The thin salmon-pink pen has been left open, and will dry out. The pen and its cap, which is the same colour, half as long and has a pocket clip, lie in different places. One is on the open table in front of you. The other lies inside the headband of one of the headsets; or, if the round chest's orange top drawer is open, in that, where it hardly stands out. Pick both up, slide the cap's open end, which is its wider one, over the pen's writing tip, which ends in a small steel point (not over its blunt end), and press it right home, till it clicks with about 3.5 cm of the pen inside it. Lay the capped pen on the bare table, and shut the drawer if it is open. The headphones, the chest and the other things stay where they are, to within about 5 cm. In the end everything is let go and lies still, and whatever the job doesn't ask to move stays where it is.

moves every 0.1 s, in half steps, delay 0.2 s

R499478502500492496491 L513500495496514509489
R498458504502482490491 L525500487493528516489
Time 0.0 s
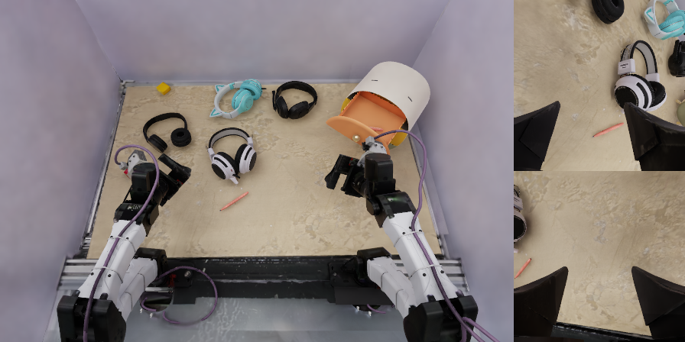C563 R560715351484568572594532491090 L434719356503562579568441544090

R499432508503472484483 L534500482490540524481
R496410514506464481489 L543490482491546526488
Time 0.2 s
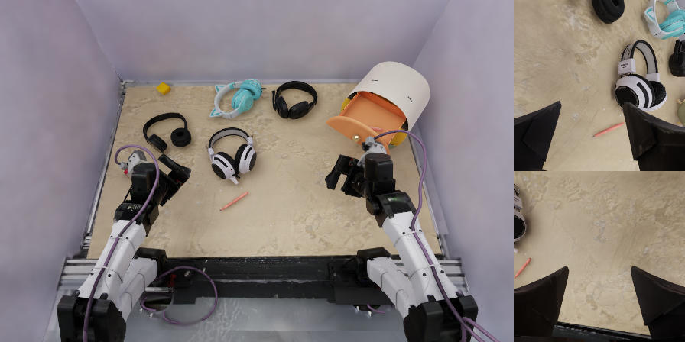C563 R560715350484569571595530492081 L435720355504563578570443542080

R494406513506460481483 L544484484492550529481
R493414506503458479489 L545484483492552529488
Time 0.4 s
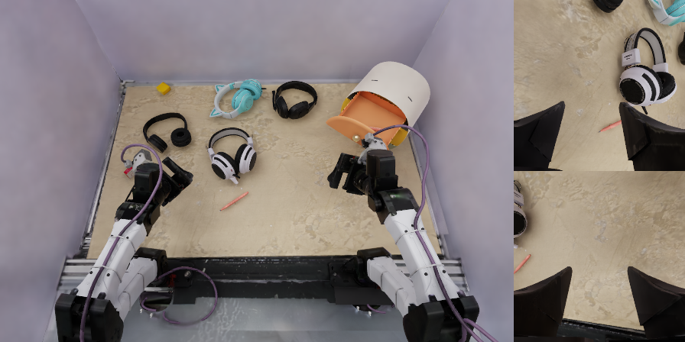C563 R560708352482568571596527498071 L437721354507566575578449537069

R493418501501456478483 L544488480489552530481
R492418499502456477489 L542488479490552528488
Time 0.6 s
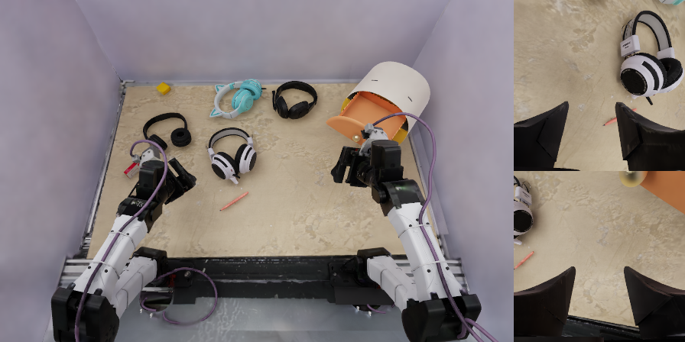C563 R560703353480568571597524504065 L440721353510568572583454531062

R496418500502456477483 L544488480490552528481
R498420499502456477489 L541490481490550528488
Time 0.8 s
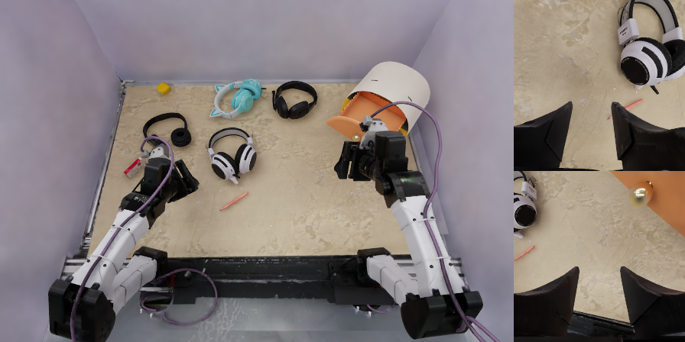C563 R560697354478569569597519513055 L444721352514572568590462522051

R505422504503456479483 L543494482490550528483
R507424510503456479490 L542496484489550530490
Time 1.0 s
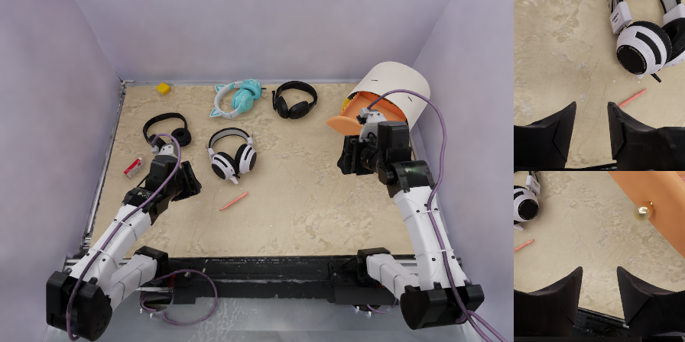C563 R560692355475571566597514521045 L447721351517575564594469512040

R512432516501454478488 L539496486489550530493
R516436522501454478494 L538496488489550530500
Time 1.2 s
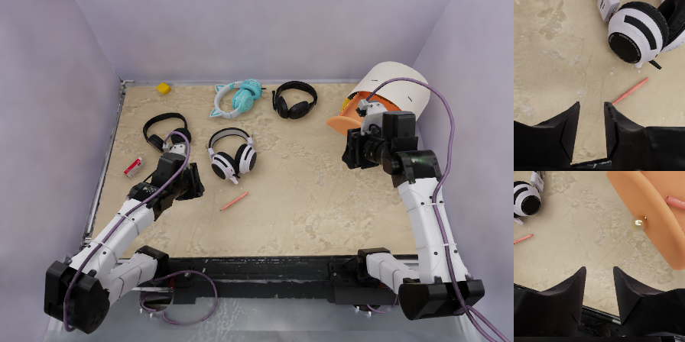C563 R561686357473571565595509529035 L451722349520578559597475501030

R525448528501454478500 L536498492492548529500
R529458533500452480500 L534500491492548529500
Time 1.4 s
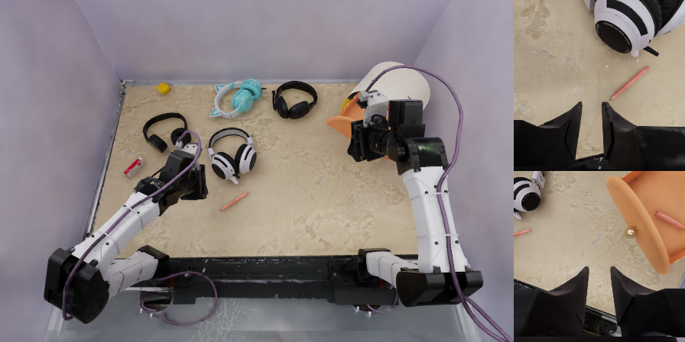C563 R563680360472573563593504537029 L455722348521582553598482489027

R532470536502452481500 L534502491492548529500
R533478539502450481500 L535502496491548531500
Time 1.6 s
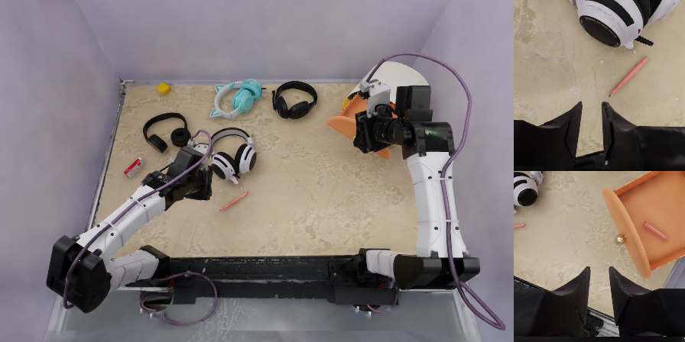C563 R567676364470575560588498547027 L459724347522586546596489475027

R533486539502450481500 L536504498491548531500
R534486541504450482500 L534504497489548530500
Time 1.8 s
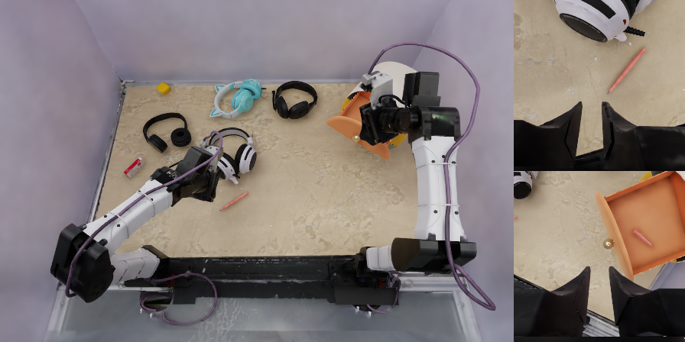C563 R570675367469576557585495552027 L462725347521588542594493467027

R534490543504450482500 L532506497489548530500
R534494541504450482500 L530506496490550528500
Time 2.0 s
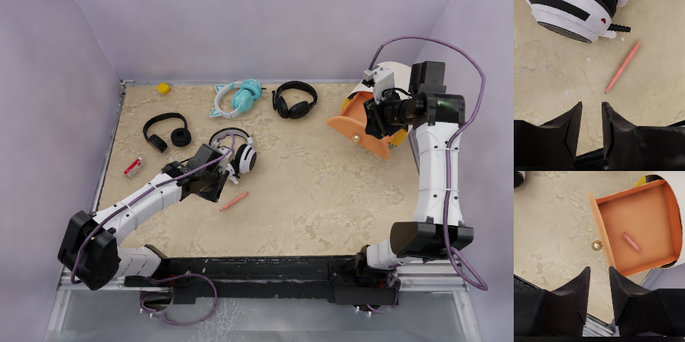C563 R574674372468578554580491560027 L466726346520591537590499456027

R518494523503460488500 L519500497493536521500
R516496518504464491500 L517500496494534519500
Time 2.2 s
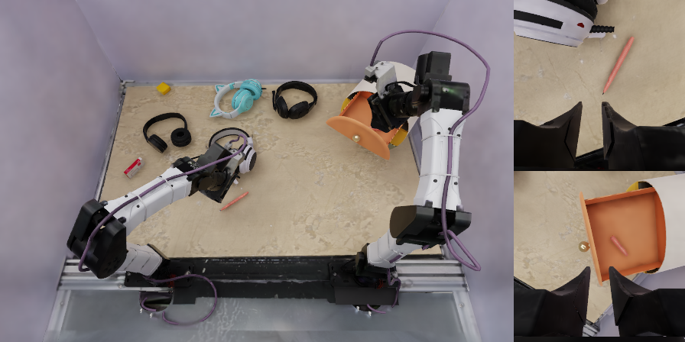C563 R578674376467579551573487567027 L469727346517593532584503446027

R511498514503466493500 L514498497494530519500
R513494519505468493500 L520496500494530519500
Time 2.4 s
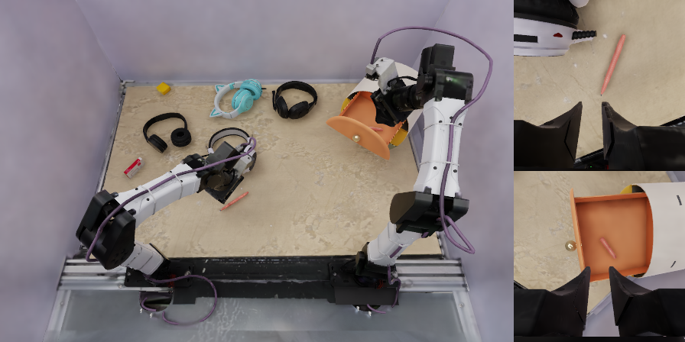C563 R581675380466581548566484574027 L471729346515595528577506436027

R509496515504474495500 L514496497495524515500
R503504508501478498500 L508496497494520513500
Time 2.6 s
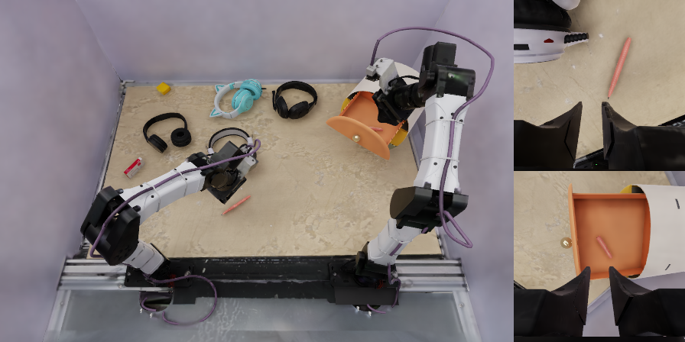C563 R583675381466581547562482576027 L473729346513596526573508432027

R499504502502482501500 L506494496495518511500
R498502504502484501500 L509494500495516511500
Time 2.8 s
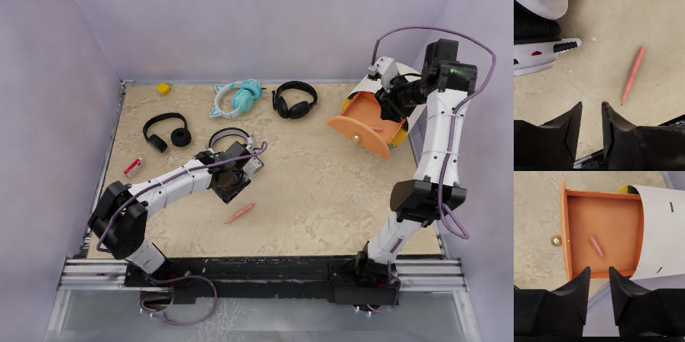C563 R585676383466582545558481579027 L474730346512596524569509428027

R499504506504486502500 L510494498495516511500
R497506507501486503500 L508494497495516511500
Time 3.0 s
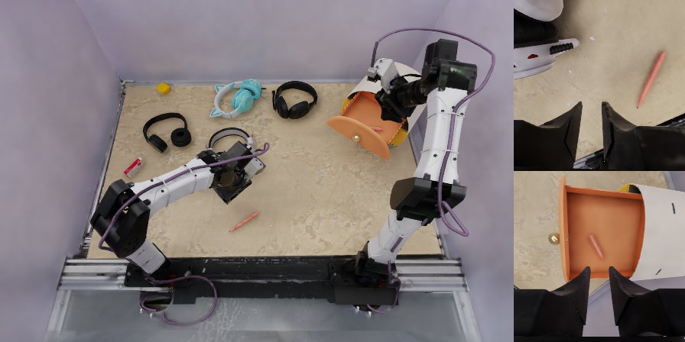C563 R586677384465583544555480581027 L475730346510597522565510425027

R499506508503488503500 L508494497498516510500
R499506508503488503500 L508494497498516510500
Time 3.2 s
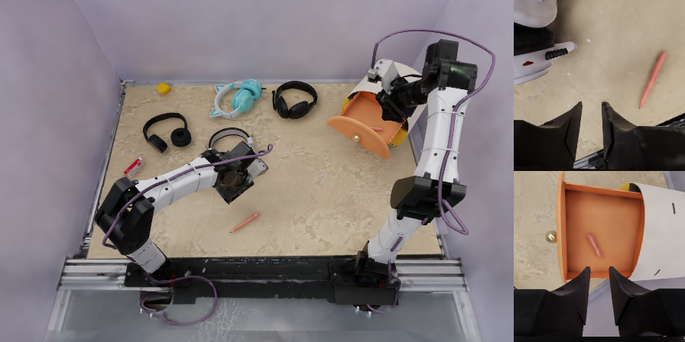C563 R587678384465583543553479582027 L476731346509597521562511423027

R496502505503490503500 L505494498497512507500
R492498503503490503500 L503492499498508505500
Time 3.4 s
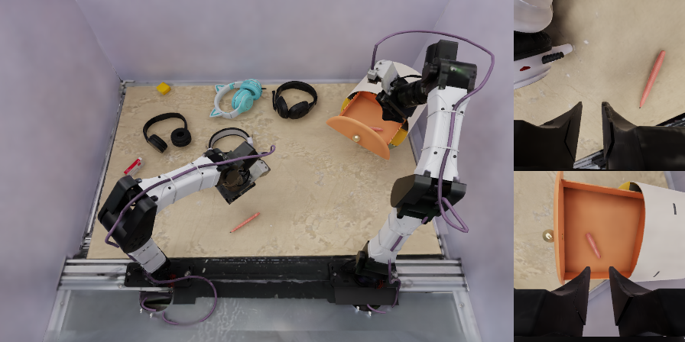C563 R587679385465583543552479583027 L477731346508598520559512420027

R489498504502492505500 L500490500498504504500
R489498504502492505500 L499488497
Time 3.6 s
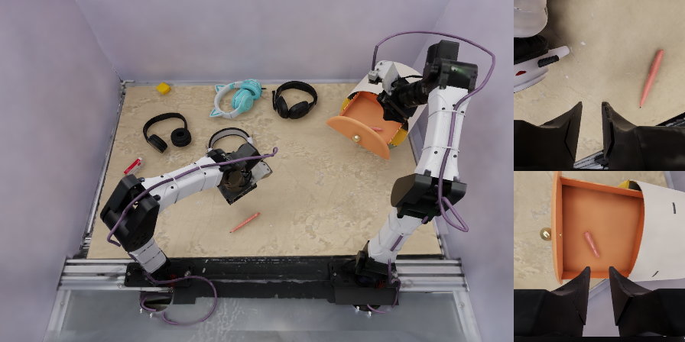C563 R588679385465583543551479583027 L477732346507598519558512419027

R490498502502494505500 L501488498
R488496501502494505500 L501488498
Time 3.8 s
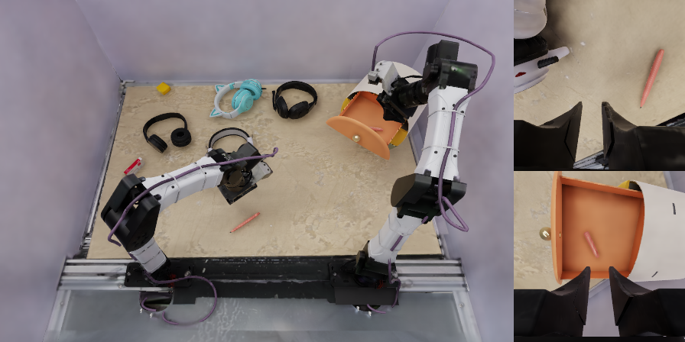C563 R588679385465584543551479583027 L477732346507598519557512419027

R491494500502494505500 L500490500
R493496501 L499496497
